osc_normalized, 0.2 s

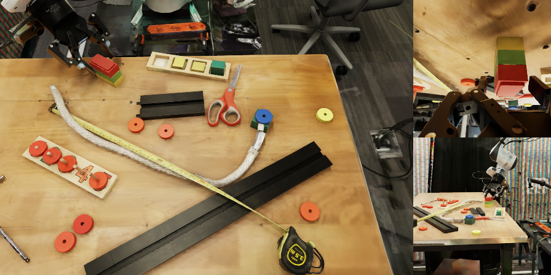R 426 -120 55, 42 58 -70, -82 57 -3, 56. Camera 892 125 541, -46 1 -89, 3 100 -1

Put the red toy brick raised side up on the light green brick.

[-0.029, -0.042, 0.058, 0.000, 0.000, 0.000, -0.37]
